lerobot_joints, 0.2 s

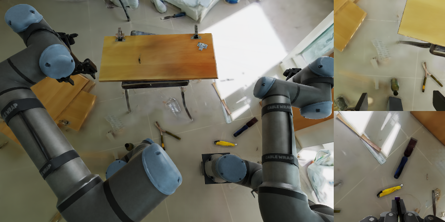R joints -109 -72 -119 -79 90 13, 288 -489 485, 0 0 -100, -53 -85 0, 7. L joints -54 -75 -95 -100 90 21, 384 362 637, 0 0 -100, 26 -97 0, 87. Camera 11 21 1250, 33 0 -94, -5 -100 -2
{"right_j1.pos": -108.8, "right_j2.pos": -71.8, "right_j3.pos": -119.4, "right_j4.pos": -79.1, "right_j5.pos": 90.2, "right_j6.pos": 13.0, "right_grip.pos": 8, "left_j1.pos": -54.1, "left_j2.pos": -75.0, "left_j3.pos": -94.9, "left_j4.pos": -100.2, "left_j5.pos": 89.9, "left_j6.pos": 20.8, "left_grip.pos": 100}

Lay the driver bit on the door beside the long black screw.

{"right_j1.pos": -90.2, "right_j2.pos": -72.8, "right_j3.pos": -113.5, "right_j4.pos": -83.8, "right_j5.pos": 90.2, "right_j6.pos": 24.6, "right_grip.pos": 0, "left_j1.pos": -54.1, "left_j2.pos": -75.0, "left_j3.pos": -94.9, "left_j4.pos": -100.2, "left_j5.pos": 89.9, "left_j6.pos": 20.8, "left_grip.pos": 100}
